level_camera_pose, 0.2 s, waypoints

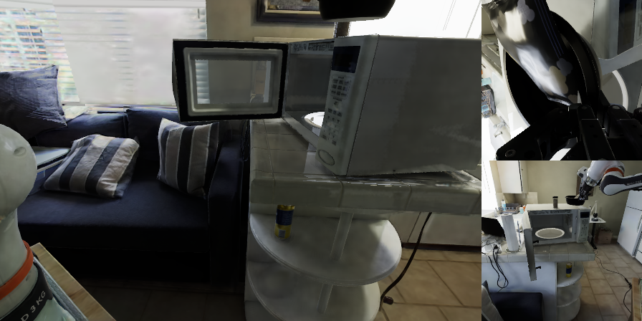R 165 -116 597, 73 66 17, -65 75 -11, 12. Camera 863, 1 43 90, 100 -3 0
R541471399573566517435575489012

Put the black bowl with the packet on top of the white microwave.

R551472403572568517434574488000
